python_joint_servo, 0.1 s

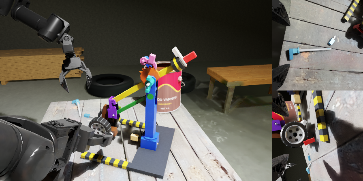R joints 86 -128 -38 -112 103 20 -2, 389 -34 84, 30 83 -47, -88 43 20, 90. L joints 73 79 47 -125 18 19 -46, 307 329 57, 15 -42 -90, -99 -13 -10, 91. Camera 424 -588 467, 16 90 -41, 99 -17 0
right.servo_j([1.505, -2.228, -0.656, -1.963, 1.790, 0.341, -0.035])
right.gripper.move(0.090)
left.servo_j([1.274, 1.372, 0.824, -2.183, 0.308, 0.326, -0.805])
left.gripper.move(0.091)

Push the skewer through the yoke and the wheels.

left.servo_j([1.315, 1.327, 0.861, -2.147, 0.352, 0.309, -0.886])
left.gripper.move(0.090)
